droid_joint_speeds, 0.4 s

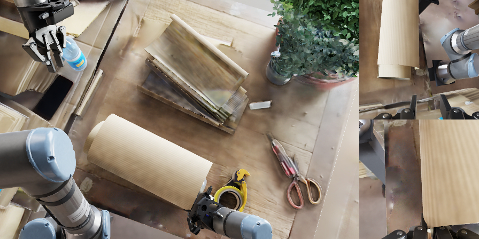R joints -42 -65 -157 -22 114 -26, 229 -89 127, -2 58 -82, 98 -14 -13, 8. L joints -63 -116 -46 -150 88 119, 469 384 416, -57 -33 -75, -82 13 56, 33. Camera 242 -54 1254, 23 8 -97, 33 -94 0

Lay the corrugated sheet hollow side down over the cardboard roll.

[-0.01, -0.16, -0.04, 0.19, 0.01, -0.02, 1.00, 0.00, 0.00, 0.00, 0.00, 0.00, 0.00, 0.62]
